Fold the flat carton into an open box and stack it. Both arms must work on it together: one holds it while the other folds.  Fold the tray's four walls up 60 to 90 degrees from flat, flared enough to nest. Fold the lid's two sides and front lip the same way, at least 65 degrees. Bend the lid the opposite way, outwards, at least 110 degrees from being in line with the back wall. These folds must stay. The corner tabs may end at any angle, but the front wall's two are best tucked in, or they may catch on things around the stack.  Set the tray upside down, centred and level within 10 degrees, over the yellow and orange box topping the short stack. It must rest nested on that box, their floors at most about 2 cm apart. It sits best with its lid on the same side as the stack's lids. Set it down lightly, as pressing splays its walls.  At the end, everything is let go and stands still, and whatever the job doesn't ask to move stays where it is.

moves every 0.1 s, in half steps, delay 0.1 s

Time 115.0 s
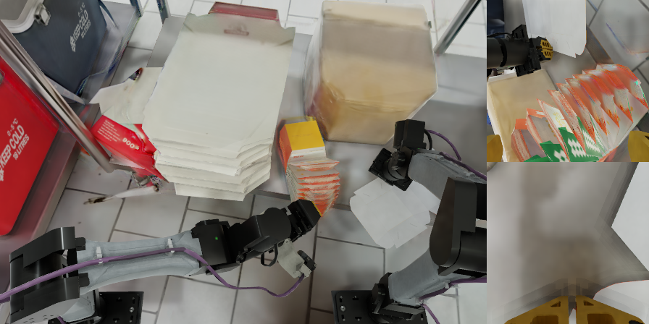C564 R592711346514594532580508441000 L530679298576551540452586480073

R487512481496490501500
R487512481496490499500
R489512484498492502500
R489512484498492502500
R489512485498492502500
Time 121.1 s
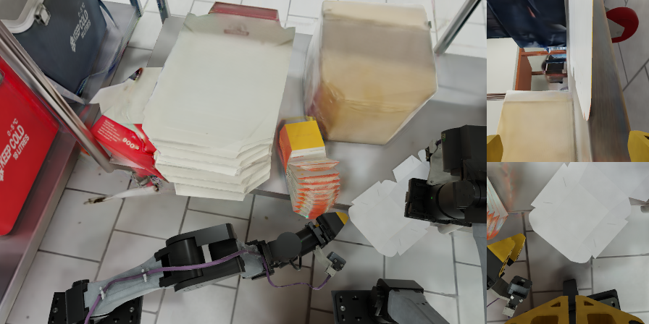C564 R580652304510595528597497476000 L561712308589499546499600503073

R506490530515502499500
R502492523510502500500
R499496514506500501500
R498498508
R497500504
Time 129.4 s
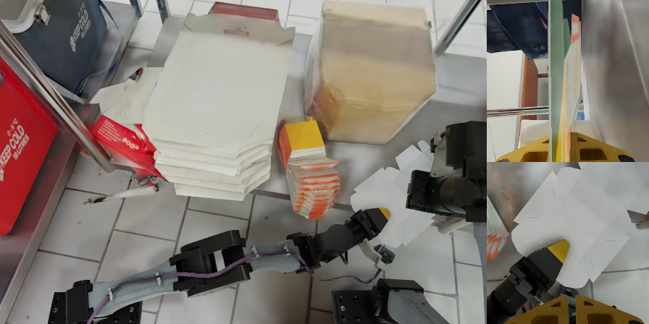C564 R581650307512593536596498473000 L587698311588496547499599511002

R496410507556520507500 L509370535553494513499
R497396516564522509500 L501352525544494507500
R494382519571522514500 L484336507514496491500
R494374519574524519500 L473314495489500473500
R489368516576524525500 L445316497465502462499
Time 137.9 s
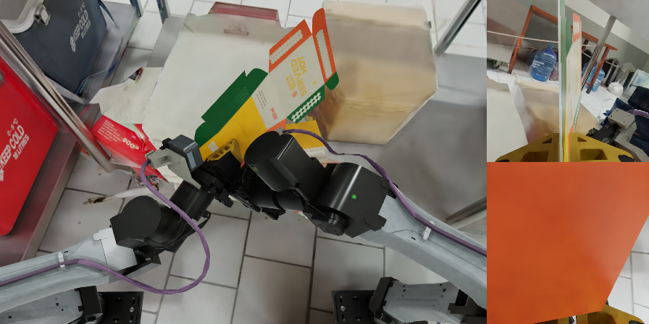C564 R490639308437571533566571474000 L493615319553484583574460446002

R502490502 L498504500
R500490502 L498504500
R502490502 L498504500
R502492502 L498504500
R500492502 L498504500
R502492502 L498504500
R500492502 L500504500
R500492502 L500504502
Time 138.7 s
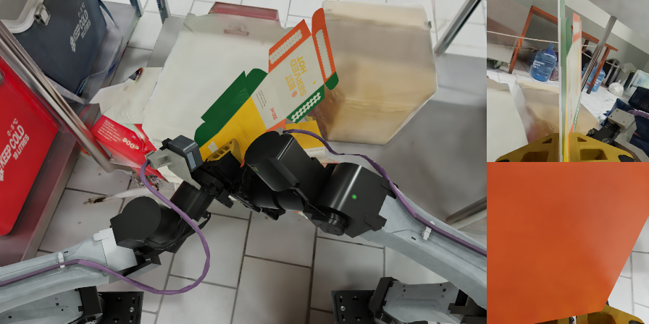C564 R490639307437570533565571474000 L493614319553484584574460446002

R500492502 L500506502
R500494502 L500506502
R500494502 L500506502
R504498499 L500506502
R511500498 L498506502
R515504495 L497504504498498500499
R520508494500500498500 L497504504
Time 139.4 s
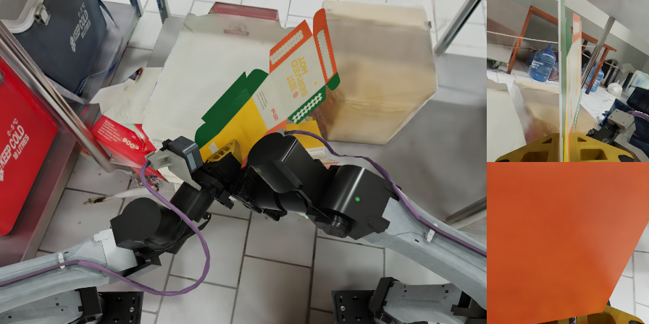C564 R491639307435569534564573475000 L494614318553484583573460445002

R529498487 L495504505
R536492485497500493500 L495504507
R538488481497500493500 L495504507
R536494483496500491500 L495502507
R536504485495500487500 L495496505
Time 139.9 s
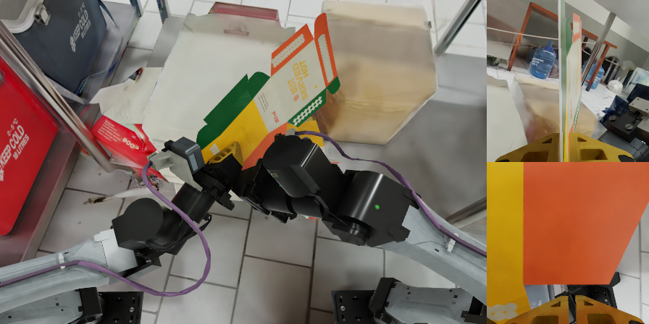C564 R494634305432564536560577477000 L494616318554486583574460446002

R533510486493500486500 L495494505
R536508485491500486500 L495494503
R538506483491500486500 L495494503
R538508481491500484500 L495494503
R537514479489500482500 L496494501502498498499
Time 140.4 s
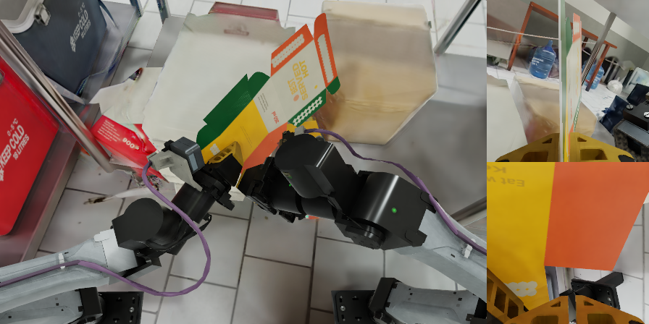C564 R496629305430561537558579479000 L494616318553486583574460446002

R539524479488500479500 L496494501
R536536481486500477500 L496494501
R535540480486500477500 L496494501
R532542482486500477500 L498494502
R530544484486500477500 L498494502
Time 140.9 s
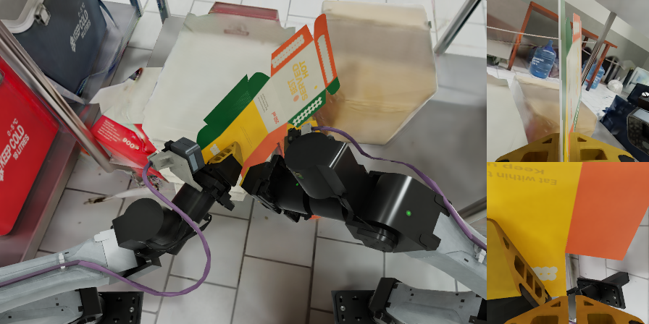C564 R497627304429560538556580480000 L494616318553486583574460446002

R530544484487500475500 L498494502
R530546484485500475500 L498494502
R527542485486500477500 L498496502
R523540488488500479500
R518538489489500482500
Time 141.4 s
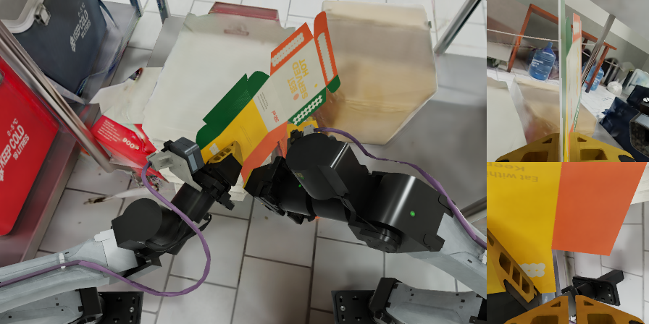C564 R498628303432563537560577478000 L494615318553484583574460445002

R516532493491500484500
R509526496492500488500
R504518499495500493500
R502508498
hold
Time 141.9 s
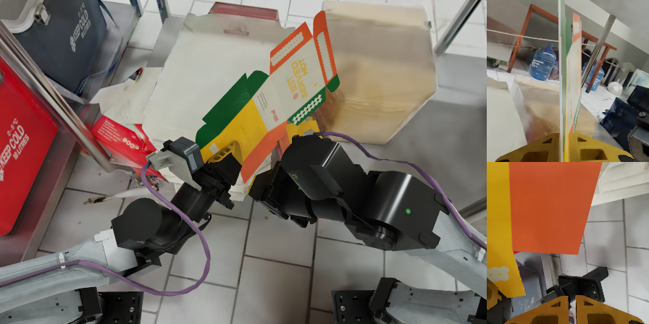C564 R500632302436569534565572475000 L494615318553484583574460446002

hold
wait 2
R511500518498510500500
R522500535496520499500
R531500549495528497500
R535500552492530498500 L500498498
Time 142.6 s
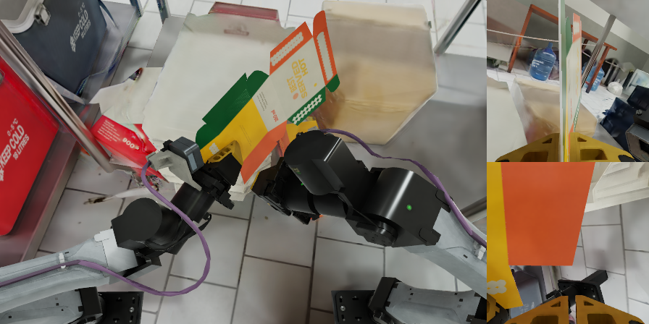C564 R503632306439570537564571471000 L494615319553484583574460446002

R536502554492532498500
R538504555493534496500
R518512542495526497500
R500520533497518495500 L500496498
R496520522498512498500 L500498498
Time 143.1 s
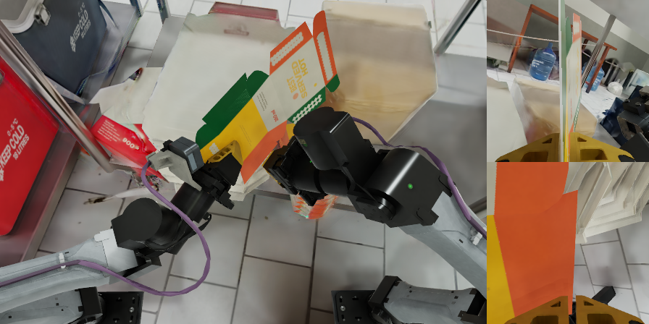C564 R507633315445572542560569459000 L494615319553484583574460446002

R491520523500510498500 L501496496
R491520525502510498500 L501496496
R489524526502510498500 L500496498500502498499
R489522524502510498500 L500496500
R491520523502510498500 L500496500
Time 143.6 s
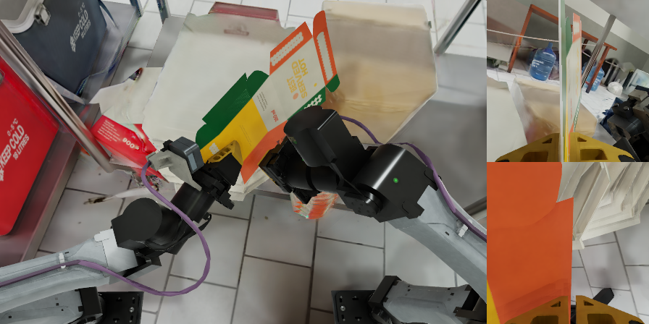C564 R505636316447574541561567458000 L494615319553484583574460446002

R491518525502510500500 L500496498
R489520524502510500500 L500496498
R489524524502510498500 L500496498
R489522524502510498500 L498496500
R492518521504510499500 L498496500
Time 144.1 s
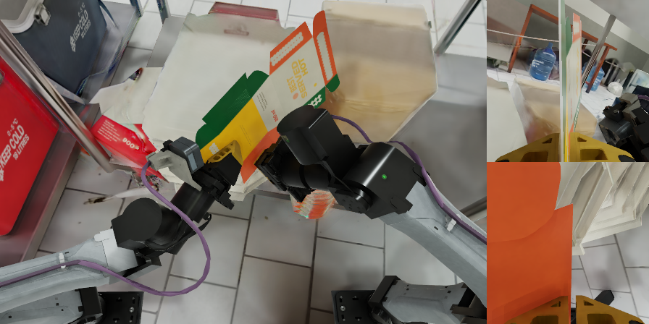C564 R504638318447574541561567457000 L494615319553484583574460446002

R494514519504510501500 L498496500
R497510516504510501500 L500496498
R499508516504508501500 L500496500
R499508514502508500500 L500496500
R499508514502508500500 L498496500
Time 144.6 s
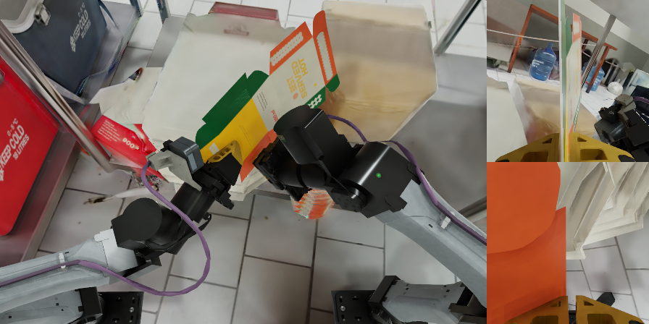C564 R503639318447574541561567457000 L494615319553484583574460446002

R500508512502508500500 L500496500
R498506510502506500500
R499504506 L500496498
L500496498
L500496500
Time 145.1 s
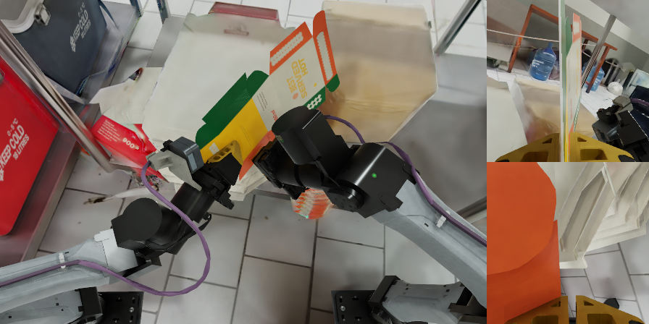C564 R503640320449574544559568456000 L493615319553484583574460446002

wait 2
R498500500
R495498503 L500498498
R493498505 L500500498
R491494506
R489486506501498504500 L500502500500500502499
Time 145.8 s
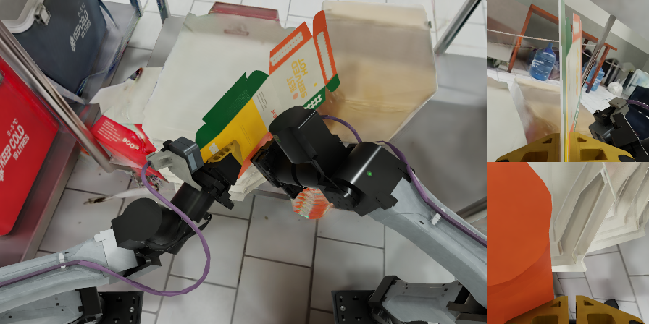C564 R502642321450575543560566455000 L493615319553484583574460446002

R489480506503498507500
R489474506504498509500 L502504500
R485472505504498509500 L502506500
R484472507504498509500 L502506500499500504499
R482472507502498509500 L502508500
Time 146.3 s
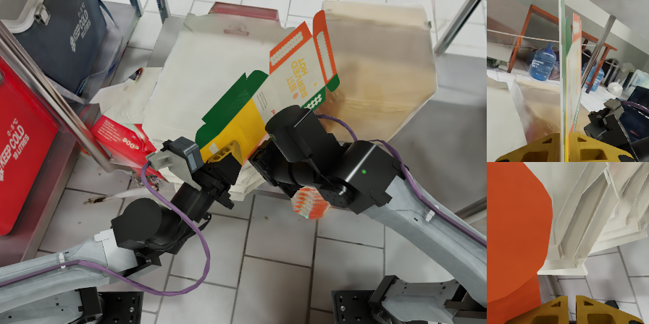C564 R501642322450575544559566455000 L493615319553484583574460446002

R487470505502498509500 L502508500
R489470502502498509500 L502506500
R492474500502498509500 L502508500
R492474500502498509500 L502508500
R492474498503498507500 L502508500
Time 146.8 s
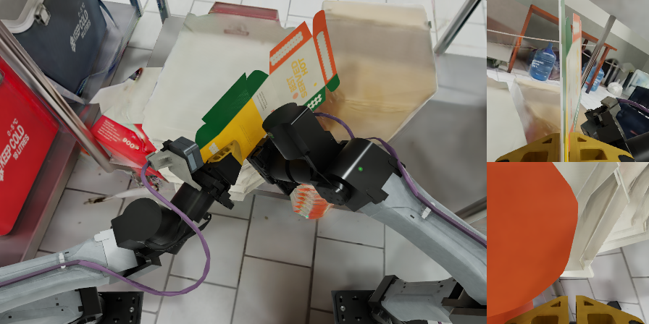C564 R501642322449574544559567455000 L493615319553484583574460446002

R492476498503498507500 L502508500
R494478499503498507500 L502506500
R496486499 L500506502
R496492497 L500508502
R496492497 L502506500
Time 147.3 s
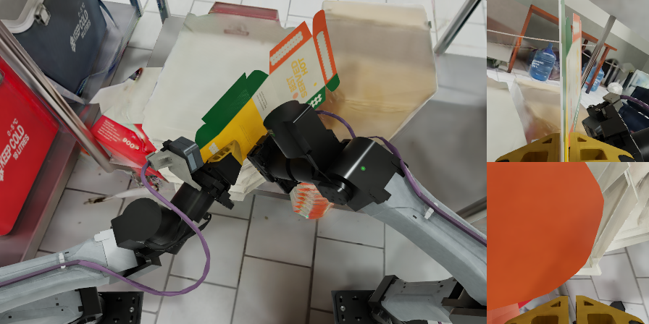C564 R500640323448573545558568456000 L493615319553484583574460446002

R496492497 L502506498
R496492497 L502506500
R498492500 L500508502
R498492500 L502506502
R498492500 L502506500
R498494500 L502508500
R498494500 L502508500
R500496500 L502508500
R500496500 L502508500
R500496500 L502508500
R500496500 L502508500
R500496500 L502508500
R500496500 L502508500
R500496500 L502508500
R500496500 L502508500
R500496500 L502508500
R505500497 L502508500
R509502494 L502508502
R514506491 L502508502
R517512487 L502508500
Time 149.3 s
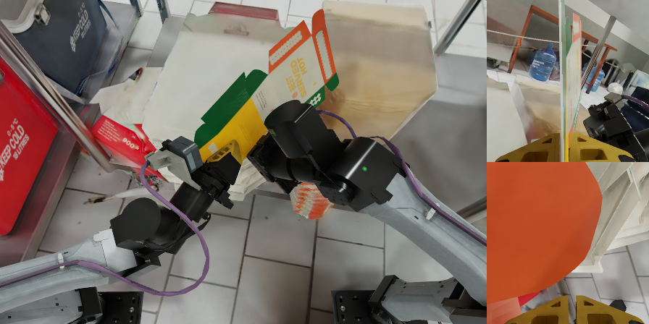C564 R501638322447572545557569456000 L493615319553485584574460446002

R524502482500498502500 L502508500501500504499
R527498479 L502504500
R531496478 L500500500504498501499
R528514481493500493500 L500492500
R530524484490500490500 L498488500505500495499
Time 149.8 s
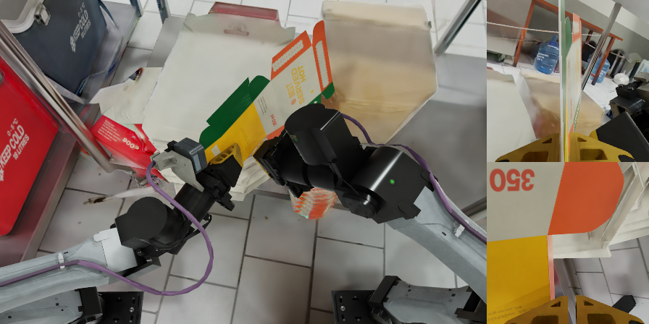C564 R503632319441565547552576460000 L494618319553489584577464447002

R530528484490500488500 L496488501503498495499
R532528482491502486500 L496486499504500493499
R533528478489500485500 L496486499504500493499
R533530478489500484500 L496486499505498493499
R533532478487500483500 L496486499505500493499
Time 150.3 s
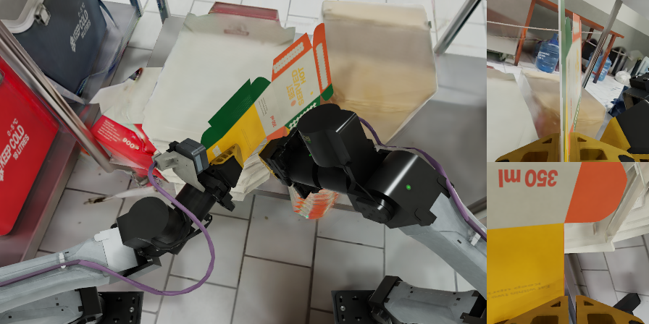C564 R505629318439564548550577461000 L494619319553490584577465447002

R533528480489500485500 L496486499503500495499
R530530482489500485500 L498488502
R527532485489500485500 L500492500
R523536486489500484500 L500492500
R520540490489500484500 L500494498
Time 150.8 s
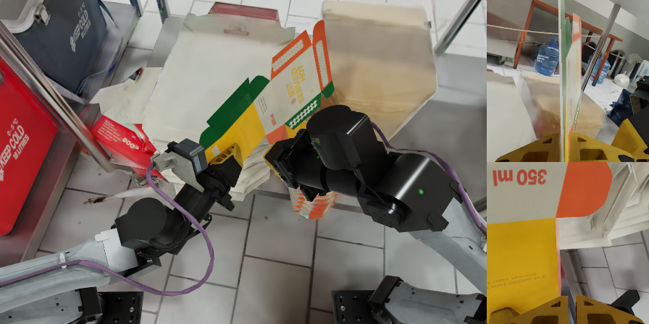C564 R507628316439563547549578461000 L494618319553488584576464446002

R520538490489502484500 L500494498
R518538489489500484500 L500496500
R518536491489500484500 L500496500
R514530493493500486500
R509524496494500489500 L500496498
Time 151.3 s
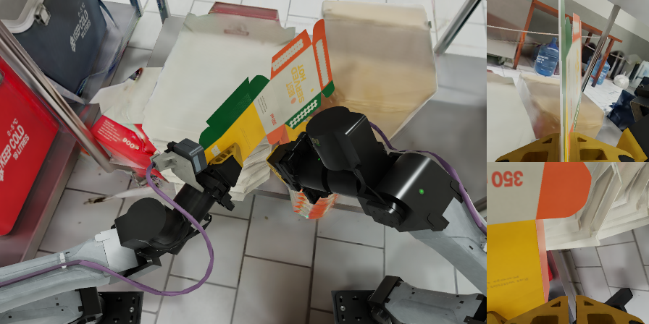C564 R509630315442568545553574458000 L494618319553488584576464446002

R502516498497500493500 L500496500
R500512500
R497508504
R497508504
R497508504 L500496498
R497506504 L500496498
R497506504
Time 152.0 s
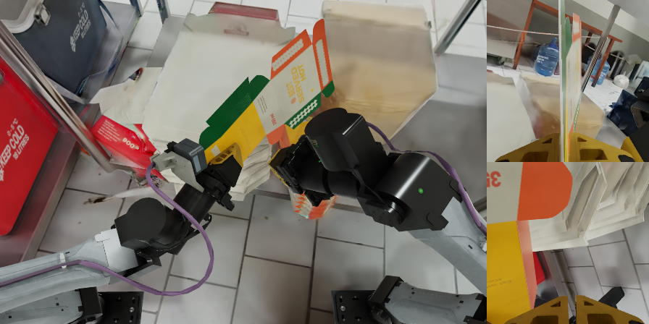C564 R510632315443569544555572457000 L494618319553488584576464446002

R500504502
hold
hold
hold
hold
